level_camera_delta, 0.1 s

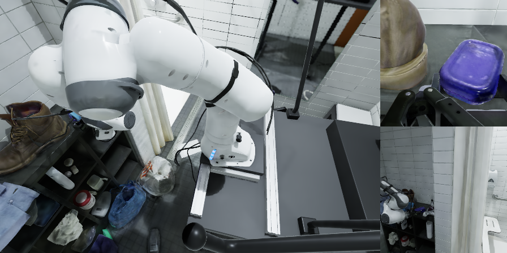R -511 687 578, -85 38 36, 39 0 92, 76. Camera 997, 0 80 61, 100 0 0

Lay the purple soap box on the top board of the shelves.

R496505502500500500461
